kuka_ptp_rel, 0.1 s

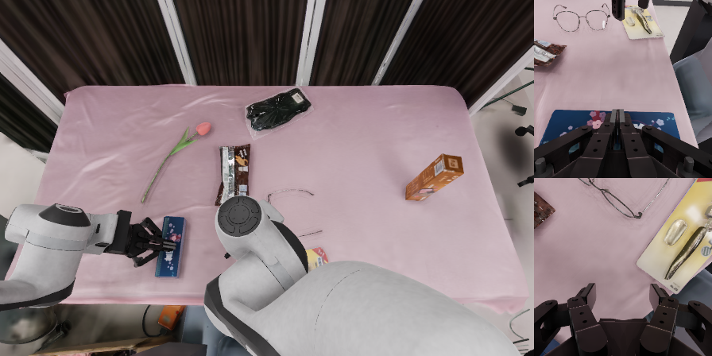R joints 17 5 23 -150 -4 154 40, 326 34 90, 0 0 -100, -65 -76 1, 61. L joints 44 14 -19 -152 -54 128 113, 336 250 57, 3 -75 -66, -100 -6 3, 1. Camera 197 -8 866, 40 1 -92, 6 -100 2

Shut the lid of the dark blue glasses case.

R: PTP_REL {A1 -0.52, A2 -0.92, A3 -0.68, A4 -1.57, A5 1.16, A6 0.55, A7 0.68}
L: PTP_REL {A1 -0.03, A2 -0.04, A3 -0.04, A4 -0.05, A5 -0.11, A6 0.11, A7 -0.07}
L: GRIP(0.0)
